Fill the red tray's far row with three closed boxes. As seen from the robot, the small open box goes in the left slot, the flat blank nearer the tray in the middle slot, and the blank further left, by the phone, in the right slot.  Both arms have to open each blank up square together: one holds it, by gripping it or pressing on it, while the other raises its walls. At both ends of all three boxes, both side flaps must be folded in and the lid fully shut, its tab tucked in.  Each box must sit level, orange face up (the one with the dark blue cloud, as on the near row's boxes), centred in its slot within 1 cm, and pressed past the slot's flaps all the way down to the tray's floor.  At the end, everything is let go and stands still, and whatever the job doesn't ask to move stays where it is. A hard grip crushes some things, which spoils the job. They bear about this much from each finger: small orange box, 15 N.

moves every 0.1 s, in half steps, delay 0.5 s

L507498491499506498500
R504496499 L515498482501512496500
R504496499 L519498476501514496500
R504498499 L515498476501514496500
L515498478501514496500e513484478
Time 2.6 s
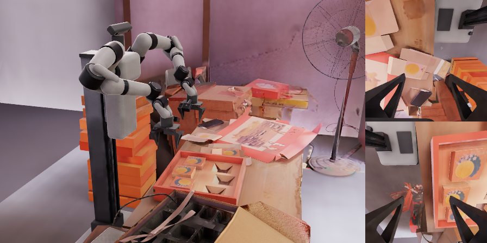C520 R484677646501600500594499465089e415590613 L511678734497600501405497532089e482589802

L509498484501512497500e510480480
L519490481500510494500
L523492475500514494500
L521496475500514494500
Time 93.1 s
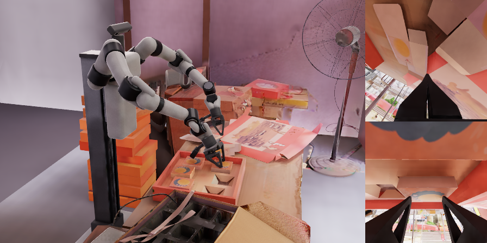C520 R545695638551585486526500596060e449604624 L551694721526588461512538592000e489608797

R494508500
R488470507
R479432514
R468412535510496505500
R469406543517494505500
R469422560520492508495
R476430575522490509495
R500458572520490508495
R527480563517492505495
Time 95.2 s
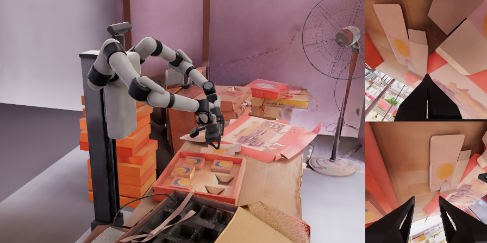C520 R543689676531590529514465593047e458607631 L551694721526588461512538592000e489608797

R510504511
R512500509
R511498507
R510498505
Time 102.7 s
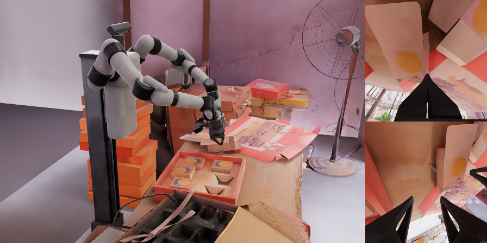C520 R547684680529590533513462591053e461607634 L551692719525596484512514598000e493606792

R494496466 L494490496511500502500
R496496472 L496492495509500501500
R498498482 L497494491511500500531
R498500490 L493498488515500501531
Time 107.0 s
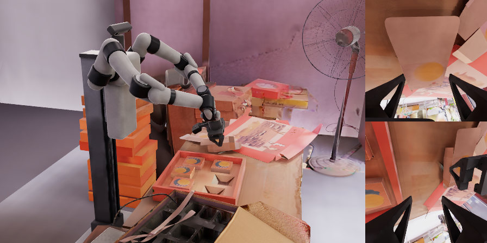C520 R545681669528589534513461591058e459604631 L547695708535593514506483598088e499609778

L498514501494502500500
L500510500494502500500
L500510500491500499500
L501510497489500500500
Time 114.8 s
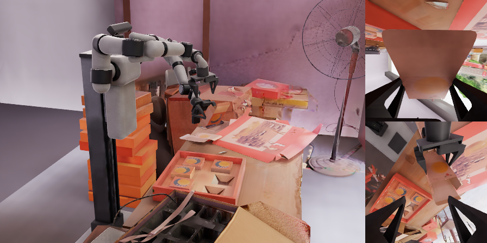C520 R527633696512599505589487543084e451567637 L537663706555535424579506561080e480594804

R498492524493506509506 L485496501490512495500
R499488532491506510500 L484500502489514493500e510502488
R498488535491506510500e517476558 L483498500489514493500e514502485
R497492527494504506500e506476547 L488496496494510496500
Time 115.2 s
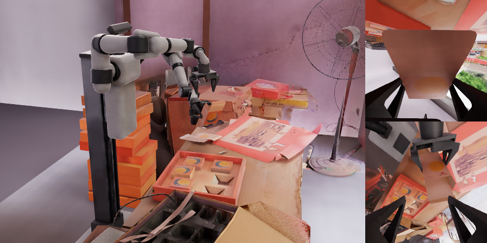C520 R527630700506600498593495537084e456564644 L533663707549527417585507553080e480594803

R495510510494500502500 L496488495492508495500
R496526499 L491492499492510495500
R496532495 L490498502492510495500
R496530501 L487502500492508496500e513502483
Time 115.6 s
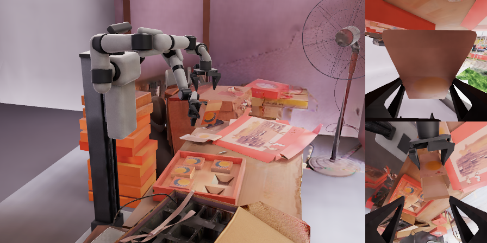C520 R528628704500600493595502533088e459563650 L530664708543520412589507545080e481595802

R494528502e502498510 L489500500494508496500e516498479
R494528502e500496513 L492496496494508496500
R498518501 L504486494494506494500
R499512503 L501494497
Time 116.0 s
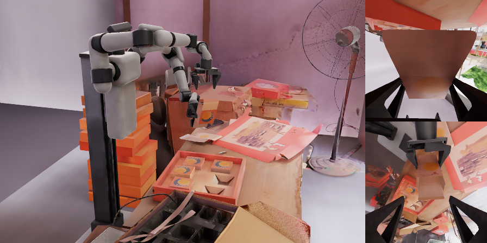C520 R528628706499600490595504531088e460560655 L528663708538514408592506539080e483596801

R496516501 L502496499
R496520501 L504496499e512488481
R496520501 L502496499e513486478
R496520501 L505492496
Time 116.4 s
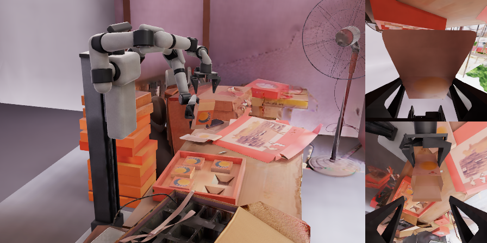C520 R527633706498600490595505531088e460561656 L525664708533509406594505533080e484597798

R496522501 L509490497
R494520502
R494522500e503500508
R496520499e501500508 Le512486479
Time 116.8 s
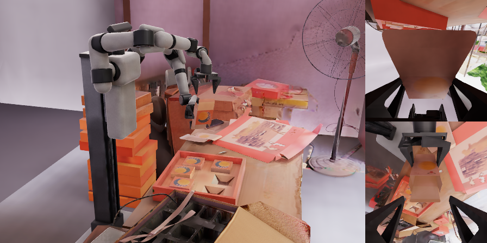C520 R528634706499600490595504531088e460561656 L524665708531509405595505532080e486597797

R496518501 Le513486476
R499512504 L505496496
R496516501 L505492496
R497516499
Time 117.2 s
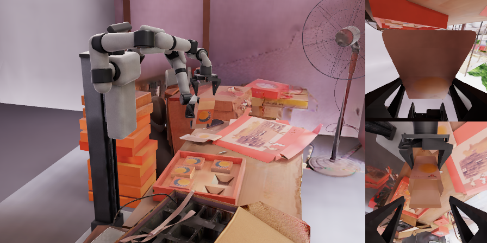C520 R528635706499600490595504531088e461561656 L525663707531508405595504532080e486596796

R497512499 L497502503
R496510501 L499502503e506492487
R496510501 Le507494489
R496510501
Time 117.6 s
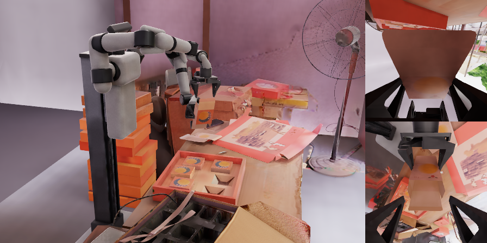C520 R528638705499600490595504531088e461562656 L525663708531508405595504532080e488595794

R496510501
R496508501
R498504501
hold
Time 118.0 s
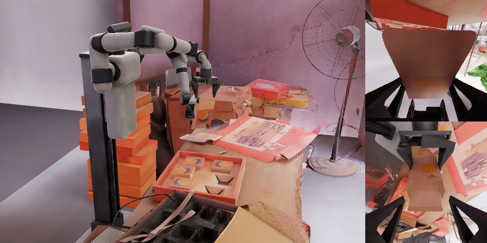C520 R528638705499600490595504531088e461562656 L525663708531508405595505532080e488594793

hold
hold
hold
hold
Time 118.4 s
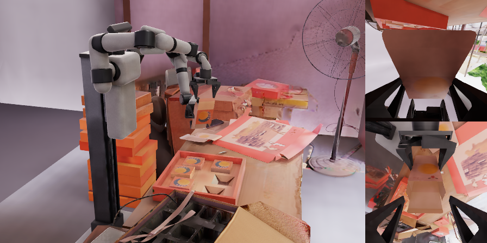C520 R527639705499599490595504532088e461562657 L525663708531508405595504532080e488594792

hold
hold
R499504498497502499500
R501506496497504497500
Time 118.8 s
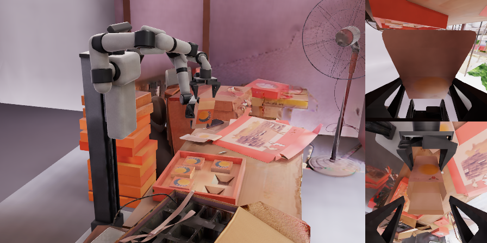C520 R527639705499599490595504532088e461562657 L525663708531508405595504532080e488594792

R501516496
R498524501
R496532499
R496534499
R498518501500498500495
R498506501500498500495
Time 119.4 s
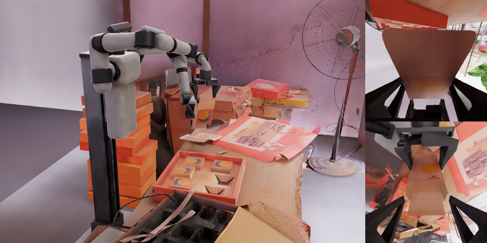C520 R528641704500599489595504530088e462562657 L525663708531508405595504532080e488594792

R501498502499498498493
R501498502499500498493
R501498502500500500493
R501498502500498500493
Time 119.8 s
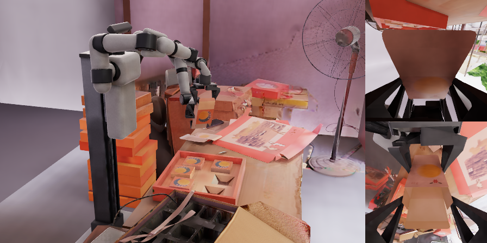C520 R527647704499599489595504529088e463564656 L525663708531508405595504532080e488594792

R500498500500498500493
R500498500500500500493
R500498500500500500493
R500498500500500500493
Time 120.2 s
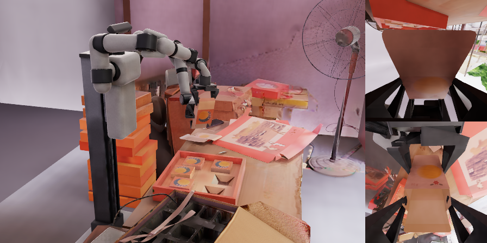C520 R527647704499599489595504530077e463565656 L525663708531508405595504532080e488594792

R500498500500500500493
R500498500500500500493
R500500500500500500493
R500500500500500500493
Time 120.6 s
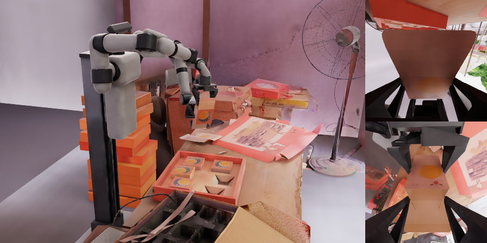C520 R527647704499599489595504530067e463565656 L525663708532508405595504532080e488594792

R500500500500500500494
hold
hold
hold
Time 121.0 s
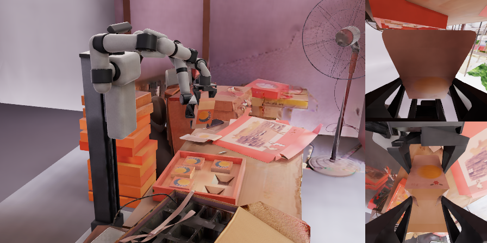C520 R527647704499599489595504530057e463565656 L525663708532508405595504532080e488594792

hold
R498510501
R496520499
R496524501
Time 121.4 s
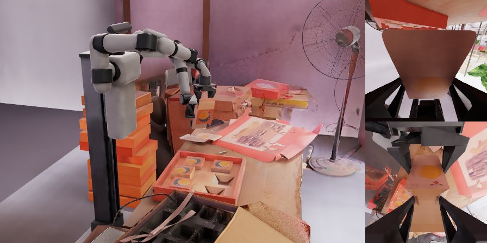C520 R527647704499599489595504530048e463565656 L525663708532508405595504532080e488594792

R496524501
R499516503
R499512503
R498476505
R499440509
R506404498
R515388482
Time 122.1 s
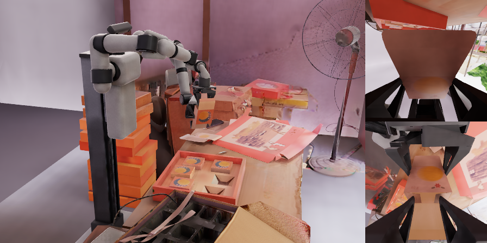C520 R527650704500599489595504530048e464566656 L525663708532508406595504532080e488594792

R517432453
R523472441
R520512431
R519534427
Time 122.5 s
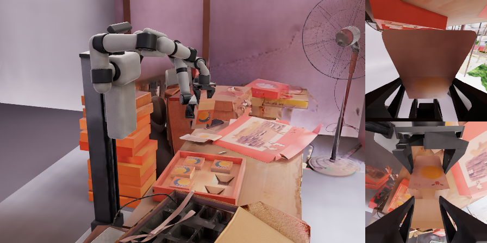C520 R526643706499599488595504531048e462564657 L525664708532509406595504532080e488594792

R505554462
R499558498
R489542536
R480530558
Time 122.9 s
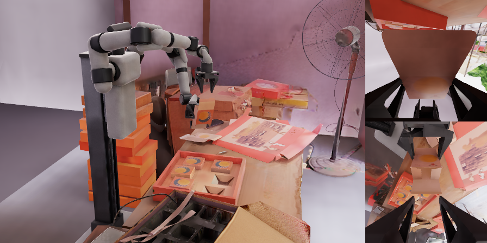C520 R530631699501599489595503532048e458559654 L525664708532509406595504532080e488594792

R482518557
R485514546
R491512529
R494510519
